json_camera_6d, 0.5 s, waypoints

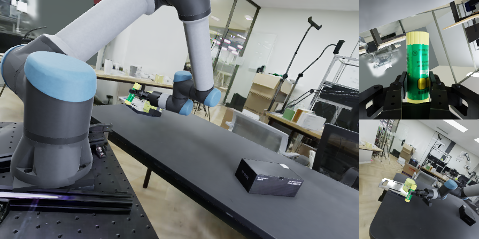R -226 -134 1015, -91 -28 31, -28 -13 -95, 28. Camera 349, 27 -91 -30
{"arm": {"position": [-0.226, -0.134, 1.015], "rotation": [-0.309, 0.950, -0.042, -0.279, -0.133, -0.951], "gripper": 0.028}}

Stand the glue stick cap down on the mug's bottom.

{"arm": {"position": [-0.150, -0.198, 1.080], "rotation": [-0.559, 0.765, -0.320, -0.098, -0.444, -0.890], "gripper": 0.000}}
